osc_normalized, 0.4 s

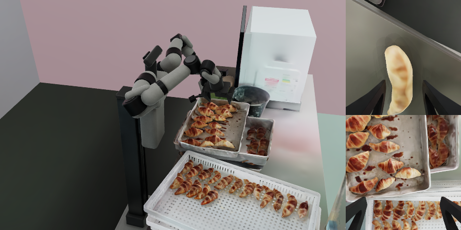R 412 -183 505, 15 29 -94, 98 -14 12, 89. L 238 450 31, 0 0 -100, -47 88 0, 44. Base. Camera 570 -1491 1318, -23 79 -56, 96 27 0

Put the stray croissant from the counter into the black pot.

[0.000, 0.000, 0.000, 0.000, 0.000, 0.000, -0.98, -0.003, -0.010, -0.065, -0.002, 0.000, 0.004, 0.03, 0.000, 0.000, 0.000]
